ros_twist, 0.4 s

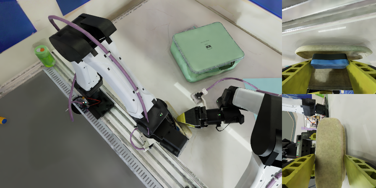R 159 -22 54, -69 66 -29, 33 -7 -94, 62. L 121 -8 40, 50 -11 -86, 19 98 -1, 70. Camera -89 -55 692, 31 30 -90, 71 -70 1

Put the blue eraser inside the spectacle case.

right_twist: {linear: {x: 0.000, y: 0.000, z: 0.001}, angular: {x: 0.00, y: 0.00, z: 0.00}}
right_gripper: {position: 0.058}
left_twist: {linear: {x: 0.001, y: -0.002, z: 0.000}, angular: {x: -0.01, y: -0.01, z: 0.00}}
left_gripper: {position: 0.083}
